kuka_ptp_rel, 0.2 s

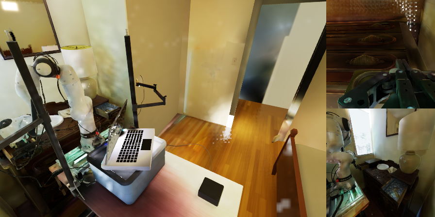R joints 46 8 15 -154 -41 156 102, 199 345 42, 21 -10 -97, 4 99 -10, 0. Camera -1014 479 856, 49 -73 -47, -83 -55 0

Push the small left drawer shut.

PTP_REL {A1 -1.19, A2 1.05, A3 -0.92, A4 1.57, A5 -0.23, A6 -0.02, A7 -1.96}
GRIP(0.1)
